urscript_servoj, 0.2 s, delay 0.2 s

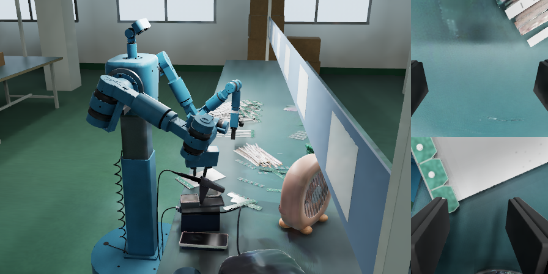R joints -24 73 7 -97 78 79 -31, 319 -126 66, -14 25 -96, 95 32 -5, 38. L joints -117 -88 107 -107 -13 134 -24, 453 413 78, -4 1 -100, 0 -100 -1, 72. Camera 522 -1774 862, -10 93 -34, 99 11 0
servoj([-0.4210, 1.2664, 0.1164, -1.6896, 1.3630, 1.3856, -0.5487]) # right
rq_move(121) # right
servoj([-2.0399, -1.5402, 1.8729, -1.8742, -0.2310, 2.3445, -0.4111]) # left
rq_move(0) # left

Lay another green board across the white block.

servoj([-0.3962, 1.1861, 0.2512, -1.6565, 1.3294, 1.5043, -0.2370]) # right
